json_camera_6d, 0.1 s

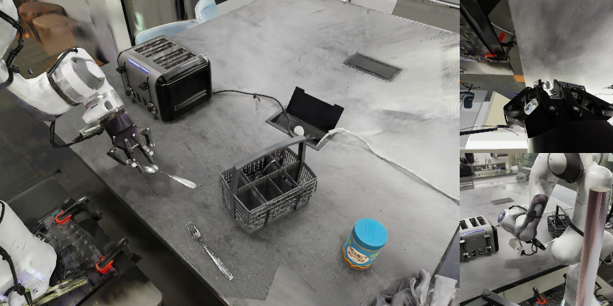R -234 36 896, 50 84 22, 65 -53 55, 35. Camera 765, 0 -70 -72
{"arm": {"position": [-0.234, 0.036, 0.896], "rotation": [-0.575, 0.130, 0.808, 0.647, -0.532, 0.546], "gripper": 0.035}}

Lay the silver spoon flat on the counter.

{"arm": {"position": [-0.234, 0.063, 0.921], "rotation": [-0.566, 0.173, 0.806, 0.620, -0.556, 0.554], "gripper": 0.000}}
